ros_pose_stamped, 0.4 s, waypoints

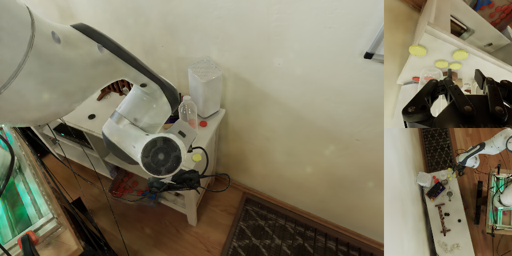R 425 -211 48, 41 52 -75, -79 62 0, 49. Camera 182 -577 570, 50 52 -70, 69 -72 -4
pose: {position: {x: 0.4248, y: -0.2111, z: 0.0479}, orientation: {x: -0.410, y: 0.840, z: 0.156, w: 0.320}}
gripper: {position: 0.0490}

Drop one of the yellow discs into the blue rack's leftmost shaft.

pose: {position: {x: 0.4265, y: -0.2157, z: 0.0126}, orientation: {x: -0.409, y: 0.842, z: 0.155, w: 0.317}}
gripper: {position: 0.0494}
